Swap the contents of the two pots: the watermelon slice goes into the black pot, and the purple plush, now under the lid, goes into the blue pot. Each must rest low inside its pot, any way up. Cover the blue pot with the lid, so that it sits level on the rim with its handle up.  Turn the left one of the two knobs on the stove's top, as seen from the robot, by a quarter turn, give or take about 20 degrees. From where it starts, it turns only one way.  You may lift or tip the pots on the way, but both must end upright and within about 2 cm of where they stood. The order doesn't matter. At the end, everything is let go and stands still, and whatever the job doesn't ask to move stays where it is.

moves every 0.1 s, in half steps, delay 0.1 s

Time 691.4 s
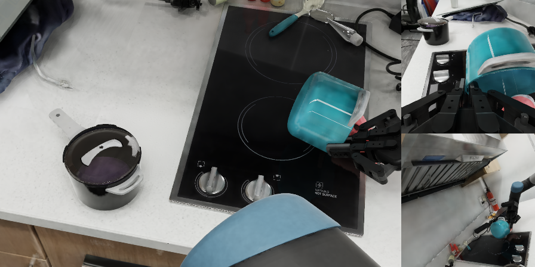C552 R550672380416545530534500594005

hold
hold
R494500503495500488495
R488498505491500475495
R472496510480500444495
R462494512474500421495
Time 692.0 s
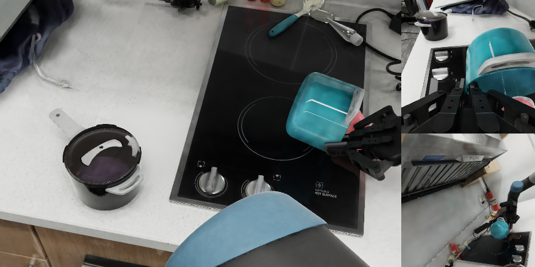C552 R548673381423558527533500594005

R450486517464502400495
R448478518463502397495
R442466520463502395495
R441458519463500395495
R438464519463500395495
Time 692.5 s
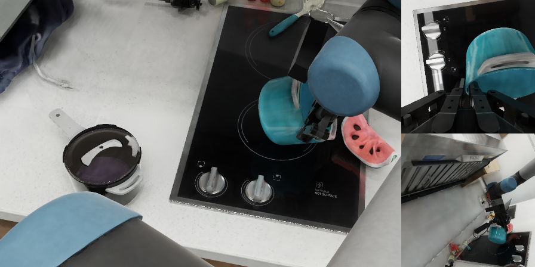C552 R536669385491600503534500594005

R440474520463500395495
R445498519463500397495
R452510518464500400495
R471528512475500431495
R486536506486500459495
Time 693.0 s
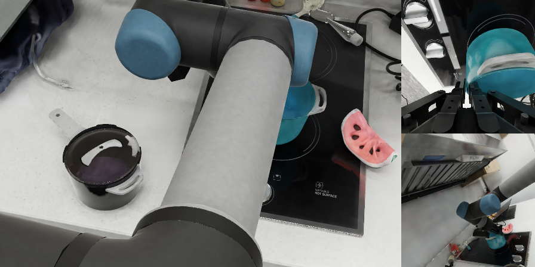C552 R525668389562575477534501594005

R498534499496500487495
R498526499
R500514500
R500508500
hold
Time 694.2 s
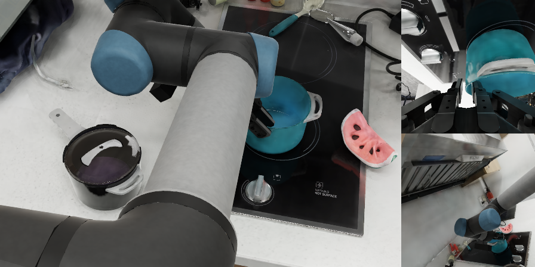C552 R525673389567570476534500594027

hold
hold
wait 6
R500486500
R500474500
R496440500
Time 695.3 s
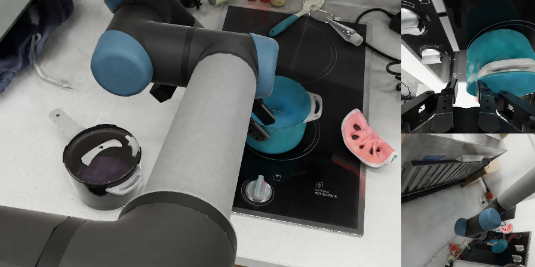C552 R525671389567570476534500594028

R491414500
R458406494499482515500
R426418486495464531500
R383450477493444548505
R364474474492438554505
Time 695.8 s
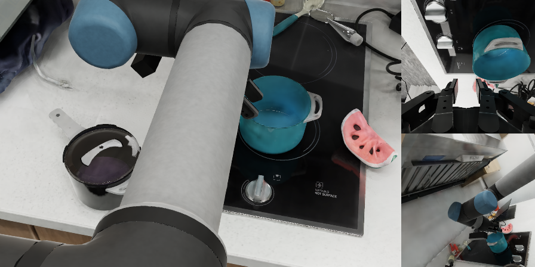C552 R514655387558580485516507598028

R351494470493432557507
R351494470493432557500
R351496470493432557505
R351496470491432556500
R368504472491438552505
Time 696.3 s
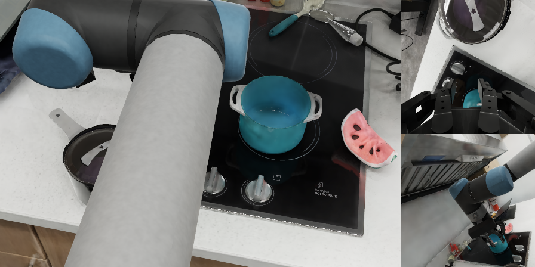C552 R481654380520598501461508592038

R385512474492444545500
R430524484495468527500
R460528490498486512500
R488518496
R494510499
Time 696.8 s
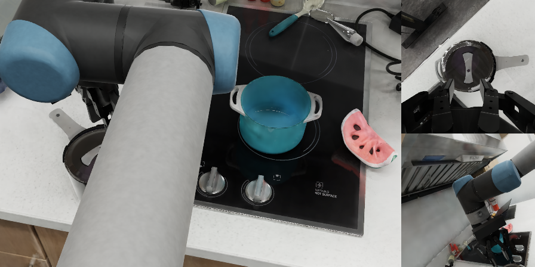C552 R465658377500600500439500579040

hold
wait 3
R493514496500498500500
R489526494500496500500
R486540493500494500492
R488540494500494500492
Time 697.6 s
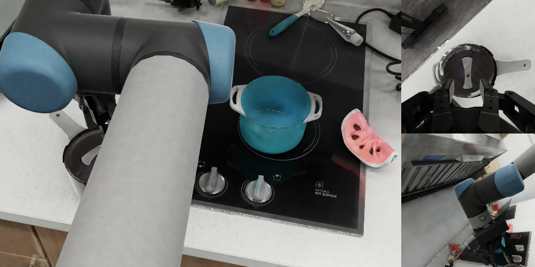C552 R464662376500600500437500578039

R491536495500496500492
R495530497
R498518499
R498510499
hold
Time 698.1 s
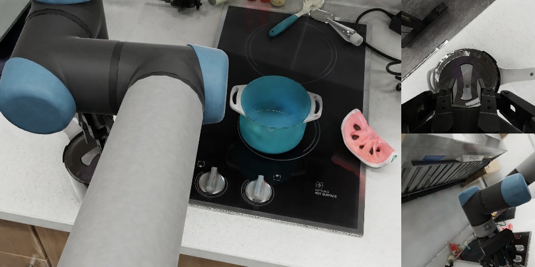C552 R463667375500600500436500577032

hold
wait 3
R500500500500500500468
R500500500500500500468
R500500500500500500469
R500500500500500500483
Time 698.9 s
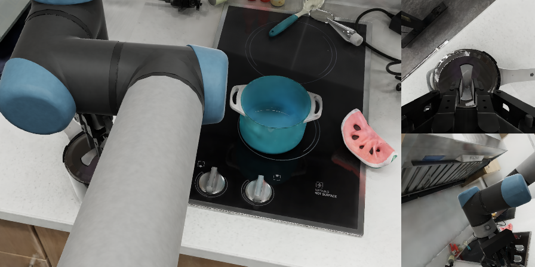C552 R463667375500600500436500577012

R500500500500500500488
R500500500500500500488
R500500500500500500488
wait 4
R500486500
R500472500
R511450526
R521438551
R539460597
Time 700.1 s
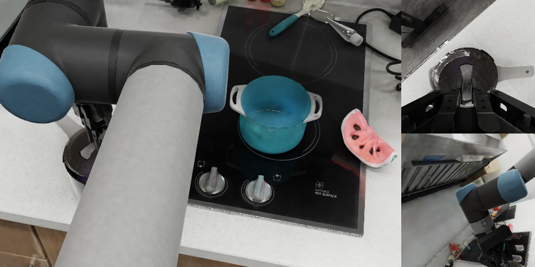C552 R464661379500600500436500577012

R551492622
R563516643
R564518644
R556544622
R545568600
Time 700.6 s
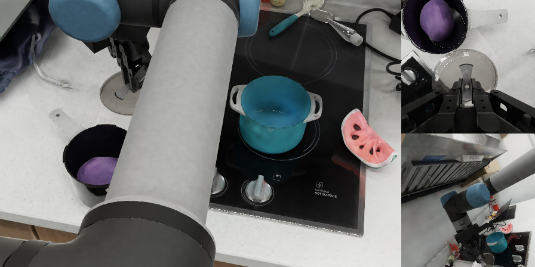C552 R476663408500600500436500577012

R527594552
R515600528
R507584504
R505560503
R504534500
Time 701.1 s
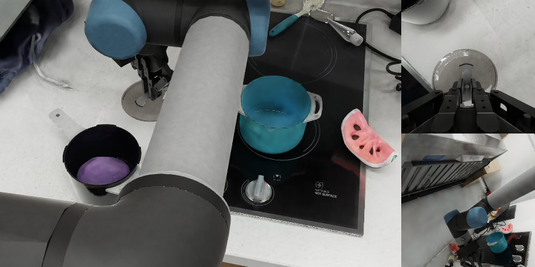C552 R479682415500600500436500577012

R504526500
R504514502
R504506500
hold
hold
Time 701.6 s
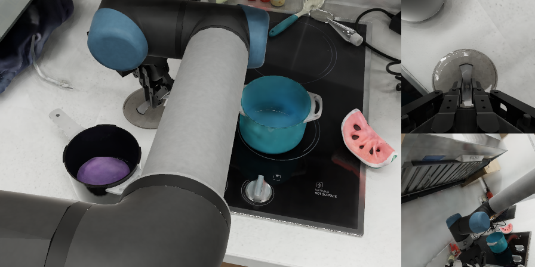C552 R479686415500600500436500577012

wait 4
R500500500500500500524
R500500500500500500524
R500500500500500500524
R500500500500500500516
hold
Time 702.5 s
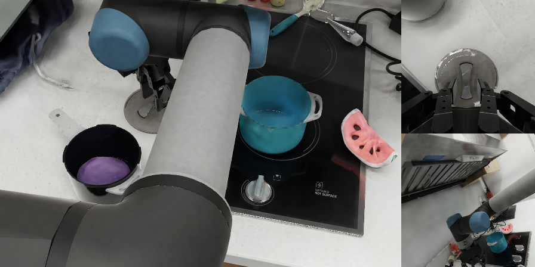C552 R479686415500600500436500577035

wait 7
R500488500
R500474500
R500438500
R500406500
R493382478500508500500
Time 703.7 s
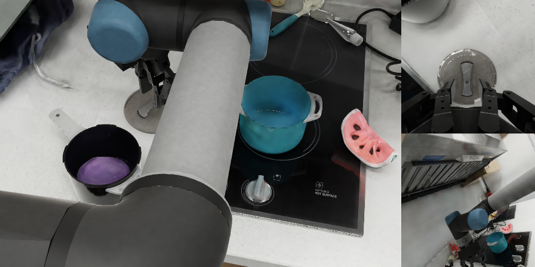C552 R479678415500600499436500577036

R486380454501518498500
R473414409503542499500
R464448379503560499500
R457478358502570501500
R454482359500568500500
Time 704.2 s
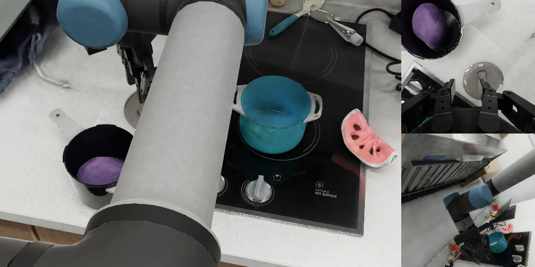C552 R474663395500600499465501594036

R459492372503560499500
R465494387503556499500
R476504429503534499500
R486512459500518500500
R494512490
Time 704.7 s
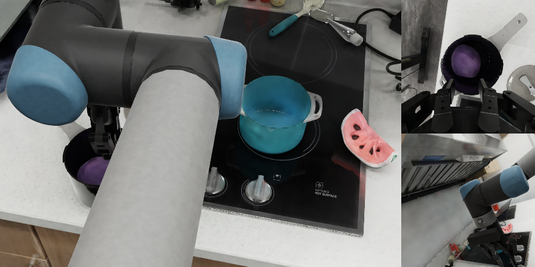C552 R467664373500600499499501600036

R496502495
R497494501
R497494501
R499494502
R499496502
R499496502
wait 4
R493506501
R488514501
R478532500500504500500
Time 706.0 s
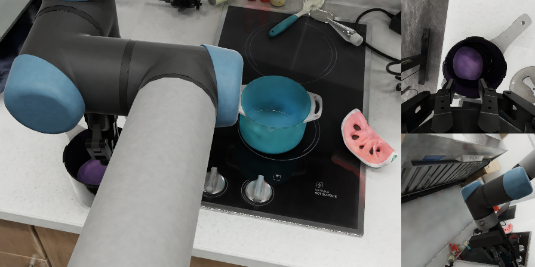C552 R466665373500600500500500600036

R473546500
R476550499
R488546498
R496540498
R499538497
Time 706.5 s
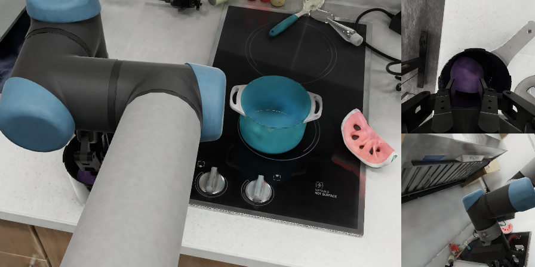C552 R462673373500600500502500600036

R500526513
R500518525
R501512537
R501510537
R501508523
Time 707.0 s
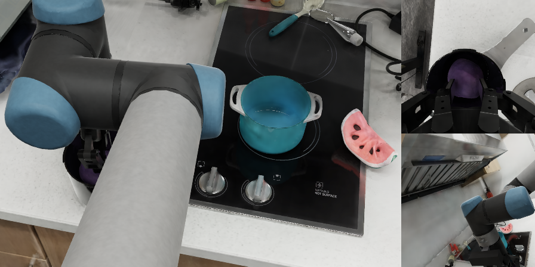C552 R462675378500600500502500600036

R502508510
R499500488500500500506
R500492478500500500506
R500498475500500500530
R500510482498500499524
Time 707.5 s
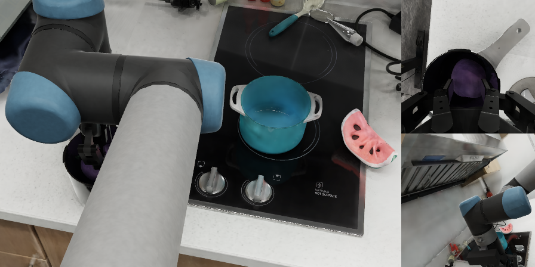C552 R462674377500600501502499600042

R500524491498500499524
R501530494497500501512
R502534496499500502493
R501532498499500502492
R501528498500500500484
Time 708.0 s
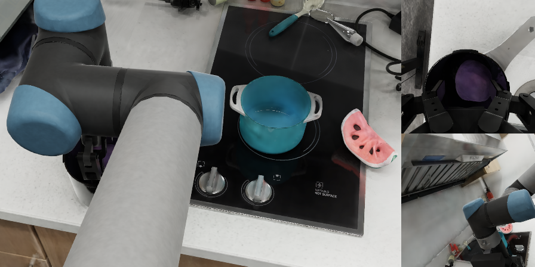C552 R462678376500600501502499600059

R501526498498500499491
R502520496498500499492
R502514496
R500510496
R499510497
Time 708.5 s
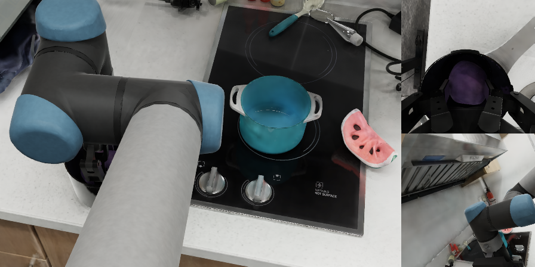C552 R462681376500600501502499600050

R499508497
R501506498
R501504498
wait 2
R500490500
R500478500
R500446500500500500460
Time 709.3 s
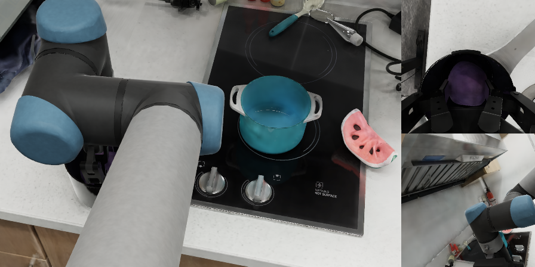C552 R462680376500600500502500600050

R500420500500500500460
R501386503502500501460
R503368504502500501460
R536378517502500501460
R570400530503500499460
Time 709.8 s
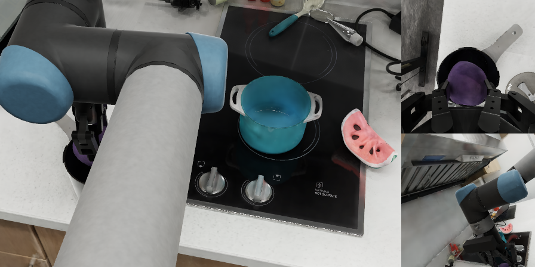C552 R463659376500600499501501600046

R610446544
R625474550
R637496553
R639498554
R639498554
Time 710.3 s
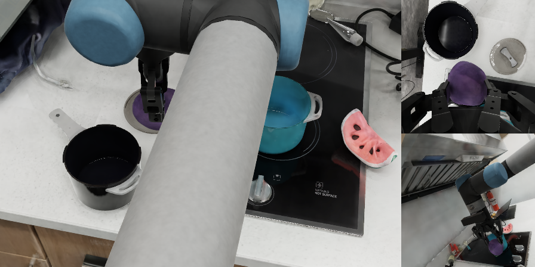C552 R490653387500600500501500600046

R639498554
R637498553
R637500553
R622500548
R607498542
